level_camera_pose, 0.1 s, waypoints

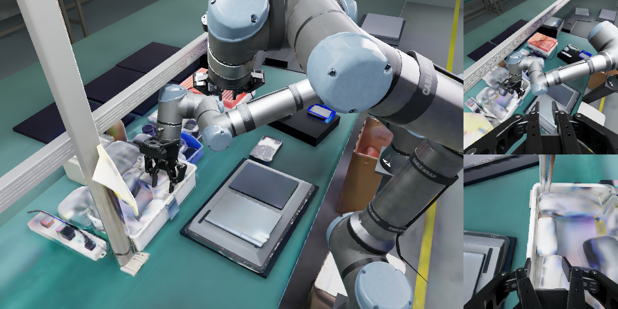R -225 823 792, -16 92 -36, -91 0 41, 59. L -12 393 646, -6 78 62, 100 0 9, 26. Camera 936, 0 66 76, 100 1 0
R444706448484592464409500541059 L497598411494578562600500509026

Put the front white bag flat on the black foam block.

R442706448484592464409500541060 L497598411494579562600500509026
